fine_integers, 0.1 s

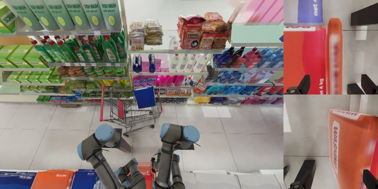R -200 -61 -857, 1 26 -97, -100 -1 -2, 88. L -300 153 -840, 22 -6 -97, 97 1 22, 87. Camera -178 13 740, 51 4 -86, 2 -100 -3
-19952,-6090,-85672,-20847,20666,2575,8759,-29958,15323,-84025,20691,20791,1679,8702

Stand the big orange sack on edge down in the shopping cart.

-19968,-6092,-85674,-20843,20664,2566,8760,-29436,15600,-85734,20673,20779,1719,8702
